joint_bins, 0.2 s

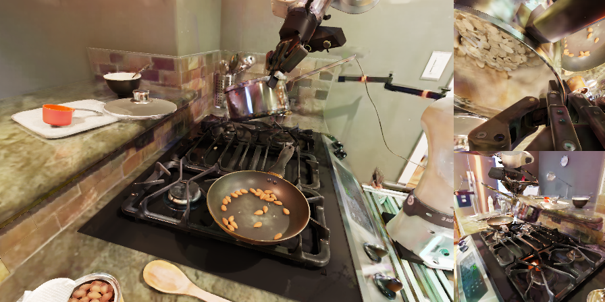R joints 23 -32 -28 -137 17 122 -49, 465 29 285, 26 47 -85, -64 74 21, 7. Camera 410 584 387, 24 -85 -48, -95 -30 6

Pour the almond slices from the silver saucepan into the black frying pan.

130 129 133 129 133 126 139 0
